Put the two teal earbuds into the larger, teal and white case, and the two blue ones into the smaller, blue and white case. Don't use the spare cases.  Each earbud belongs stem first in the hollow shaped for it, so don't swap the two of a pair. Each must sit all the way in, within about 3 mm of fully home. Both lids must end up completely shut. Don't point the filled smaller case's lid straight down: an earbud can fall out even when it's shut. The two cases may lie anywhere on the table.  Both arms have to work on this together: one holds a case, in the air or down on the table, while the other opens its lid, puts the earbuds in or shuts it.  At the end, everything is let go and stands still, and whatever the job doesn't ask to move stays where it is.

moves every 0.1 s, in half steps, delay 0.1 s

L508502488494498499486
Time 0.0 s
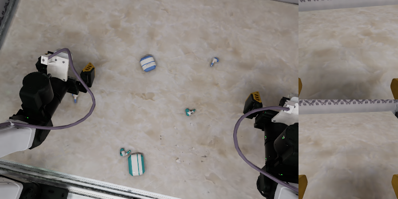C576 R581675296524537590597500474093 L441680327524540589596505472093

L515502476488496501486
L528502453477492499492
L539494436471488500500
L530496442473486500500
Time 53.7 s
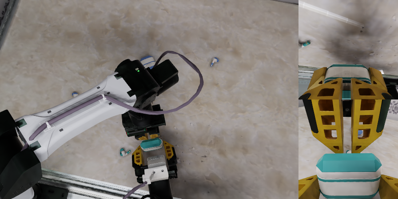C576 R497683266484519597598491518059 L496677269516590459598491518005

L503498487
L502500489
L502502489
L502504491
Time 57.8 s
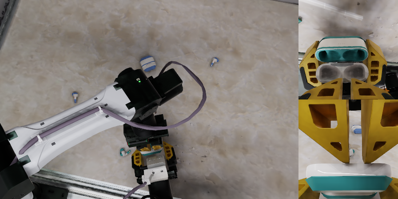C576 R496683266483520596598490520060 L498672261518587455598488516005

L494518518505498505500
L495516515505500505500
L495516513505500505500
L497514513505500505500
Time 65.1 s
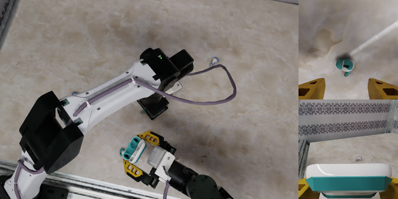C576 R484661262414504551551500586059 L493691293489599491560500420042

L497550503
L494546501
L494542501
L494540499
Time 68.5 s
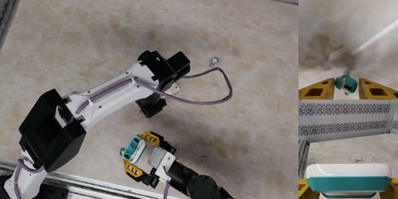C576 R484661262414503551551499586059 L491693293490599491557498418022

L498390480500526445500
L503400479500528443500
L506404474499530441500
L508404472499532439500
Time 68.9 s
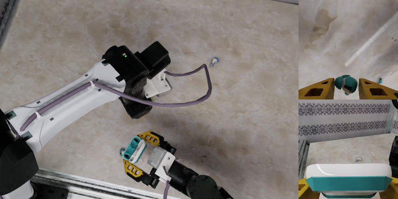C576 R484661262414503551551499586059 L486678290508599490546487412022

L510400469501532438500
L509400467500532436500
L510402463500532436500
L509406457500532436500
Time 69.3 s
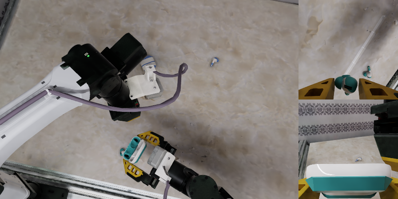C576 R484661262414503551551499586059 L484666286529595487531477408022

L510408453500534436500
L511414446500534434500
L512418442502534434500
L513428429502534434500
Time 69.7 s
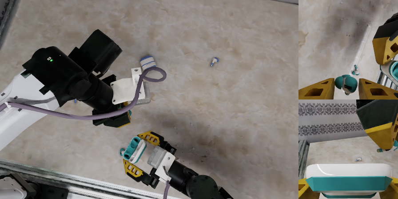C576 R484661262414503551551499586059 L482657280548586480513471405022

L516434427504532434500
L518444445504526444500
L520452452503522450500
L520460461505518456500
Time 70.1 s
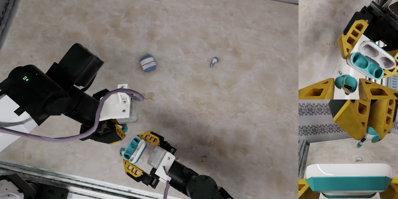C576 R484661262414503551551499586059 L481652270561574472496468405022

L517468457503516458500
L516466460506514462500
L519462465506514464500
L519464473505512468500
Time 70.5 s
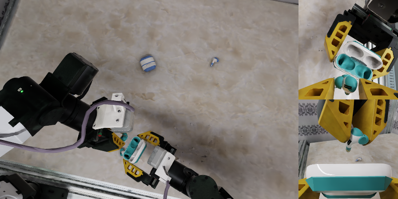C576 R484661262414503551551499586059 L481652266567568470489468406022

L519466473506512470500
L516470470504512472500
L515470466504512472500
L515470466504512472500
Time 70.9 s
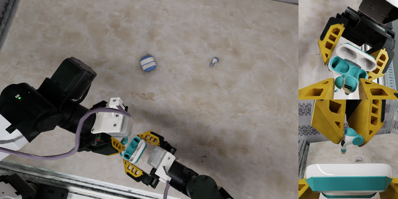C576 R484661262414503551551499586059 L481652263569565469486470406022

L516470470502510473500
L515470476503508475500
L515470482501508477500
L515468484502506479500
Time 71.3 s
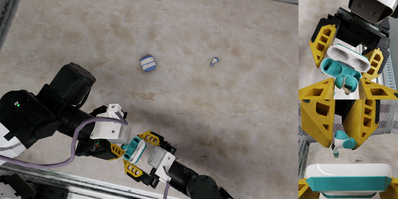C576 R484661262414503551551499586059 L482652261571563468483471406022

L513470485500506480500
L513470485500506482500
L511474485500506484500
L508482490499504488500
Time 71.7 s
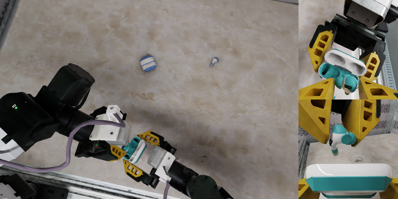C576 R484661262414503551551499586059 L483650260573560467480473406022

L505490493499502494500
hold
hold
hold
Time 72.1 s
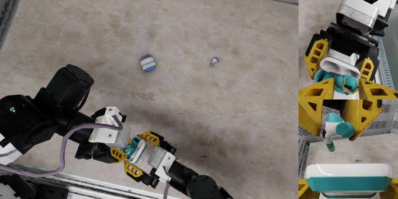C576 R484661262414503551551499586059 L484648259575556466477474406022

hold
L498504498
L499506494
L500510492
L500512490
L503514495
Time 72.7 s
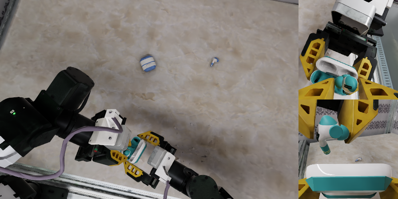C576 R484661262414503551551499586059 L484649258575556465477473406022

L504516499
L505516503
L505516505
L503512505
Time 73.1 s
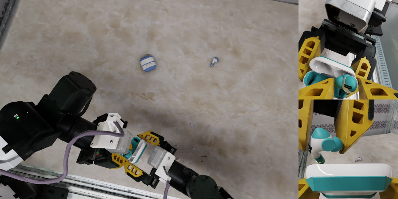C576 R484661262414503551551499586059 L484651256575556465477472407022

L501508506
L499506506
L499506506
L499506506
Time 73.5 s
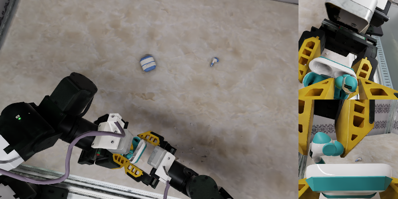C576 R484661262414503551551499586059 L485651256575555465477473407022

L499506506
L499506506
L499506504
L499506504
L499506504
L498504502
hold
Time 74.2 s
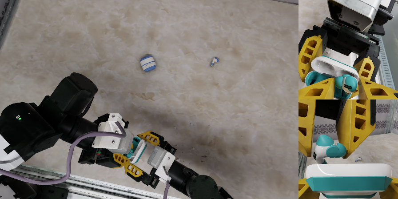C576 R484661262414503551551499586059 L484652257575557466477474406022

hold
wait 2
L500502500
L500504500
L500510500
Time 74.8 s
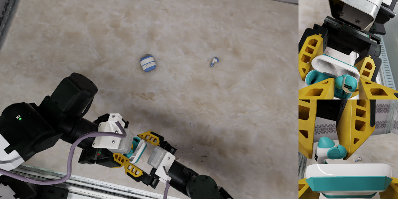C576 R484661262414503551551499586059 L484652257575557466478474406022

L500512502
L500510502
L498510502
L498508502
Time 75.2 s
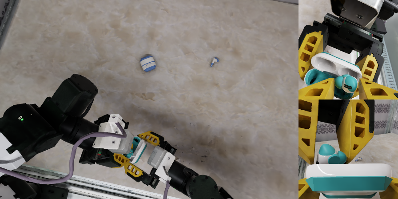C576 R484661262414503551551499586059 L484654257575557466478474406022

L498506502
L498504502
hold
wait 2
L500502500498500500514
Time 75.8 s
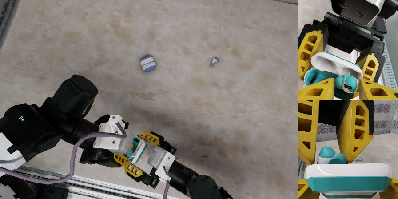C576 R484661262414503551551499586059 L484654257575557466478474406022

L500502498498502500506
hold
hold
hold
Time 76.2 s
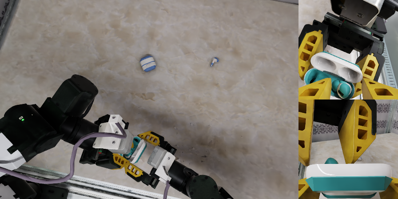C576 R484661262414504551551499586059 L484654257575557466478474406029

hold
hold
L498500498
L498498500
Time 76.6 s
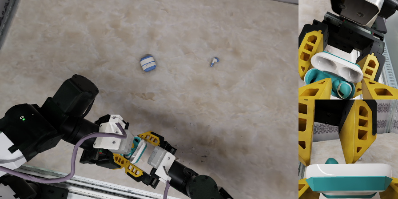C576 R484661262414504551551500586059 L484654257575557466477474406029

L494494501
L492490502
R515506521498504498490 L491486504
R532516542497510497490 L489482505
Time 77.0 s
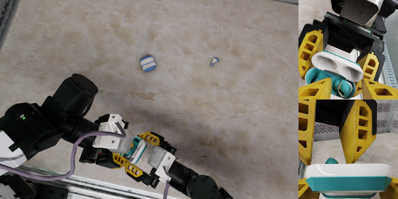C576 R484661263414504551551500586059 L484654257575556466476474406029

R547526563495516495490 L491478504
R551536571494516493490 L492478502
R543544566492514492490 L494478499502500498500
R536544562494510491490 L493474504
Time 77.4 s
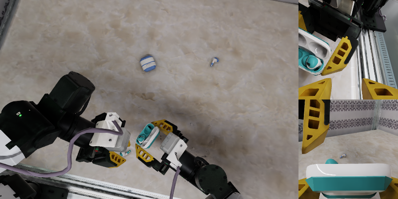C576 R493664272421506561561500579059 L482654258574558466477473406029

R532538561496508493490 L493470506
R518528543497502495490 L493466506503500495500
R503518522 L493462506503500495500
R491510504499492496490 L493468504505500495500
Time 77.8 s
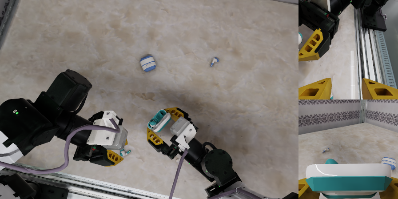C576 R499668281426510567567501574059 L481653259574558466479473406029

R490512500499492496490 L492474502505498497500
R490512502499494496490 L492502502510492506515
R491512504497494497490 L493526504515486513515
R493514504497496497490 L491558506520476518508
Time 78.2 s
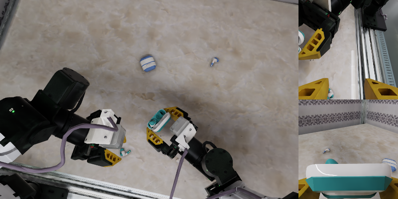C576 R499668281425509566566500575059 L480653259574559468480473406039

R496516501 L493580508523470521500
R500516500 L498570519527468519500
R502512500 L505564532529462512500
R502508502 L511562539534458507500
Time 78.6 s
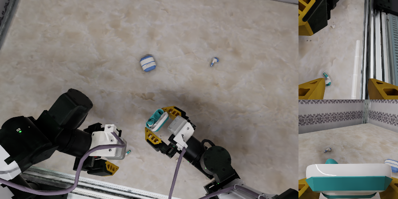C576 R498669281424510565565499576059 L476667256567570477491476403043

R502506502 L511558539531458503500
L513544542532460497500
L519528549531460491500
L520516545528464488500
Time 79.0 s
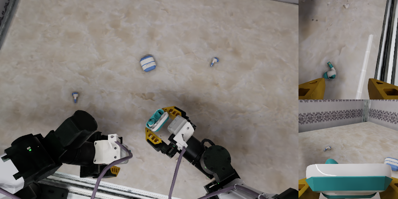C576 R498670281424511565565500576059 L474681255563577492505485401043

L522506542526468486500
L524498542523472485500
L523490538523476483500
L522488534521478483500
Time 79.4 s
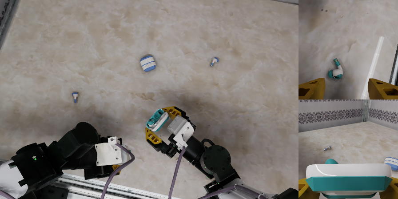C576 R498670281424512565565500576059 L474687257563578503515492401043

L521488530519480485500
L521488528517482486500
L519488529515482484500
L518490527515482486500
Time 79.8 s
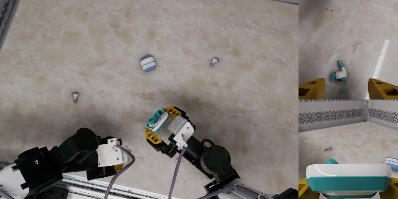C576 R498670281424512565565500576059 L475689258564577509519495402043

L518488525513484487500
L518482525512486489500
L518478525510488490500
L515480523510490490500
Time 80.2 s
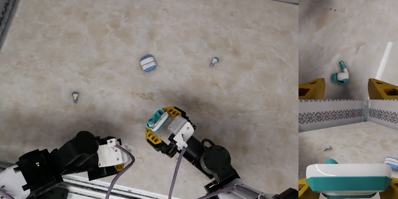C576 R498670281424512565565500576059 L475690258564576512522497402043

L515480521510490490500
L515480521510490490500
L514482517508492490500
L509486512507494492500
